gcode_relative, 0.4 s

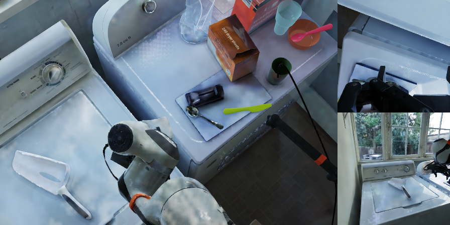R 496 -220 113, 5 -37 -93, 96 29 -7, 84. Camera 216 -5 1295, 25 -24 -94, -68 -73 0

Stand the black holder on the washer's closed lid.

G91 G1 X3.8 Y-58.0 Z-1.4 A5.2 B-1.1 C-9.7 S83.8
